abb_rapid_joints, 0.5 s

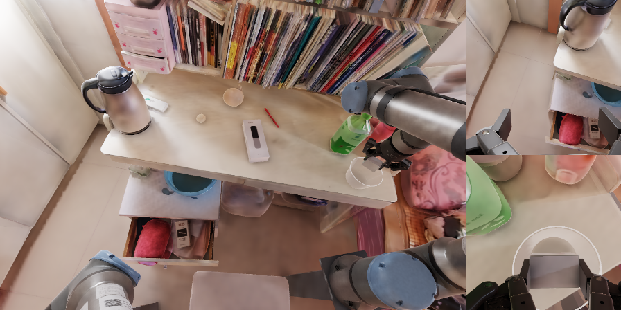R joints -89 -98 -112 -231 -79 229, 341 -559 121, 16 -18 -97, -76 -65 0, 48. L joints -44 -54 -111 -85 70 40, 376 447 416, 47 -2 -88, 1 -100 2, 88. Camera 57 42 770, 49 -15 -86, -17 -98 7
T_ROB_R: MoveAbsJ [-88.9,-97.6,-112.3,-230.9,-79.3,228.8], vmax, fine, tool0;
T_ROB_R: g_MoveTo 48.4;
T_ROB_L: MoveAbsJ [-44.0,-54.2,-110.6,-85.2,69.5,40.5], vmax, fine, tool0;
T_ROB_L: g_MoveTo 87.6;

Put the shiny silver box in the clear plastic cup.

T_ROB_R: MoveAbsJ [-90.0,-98.6,-113.9,-228.1,-79.4,228.2], vmax, fine, tool0;
T_ROB_R: g_MoveTo 8.2;
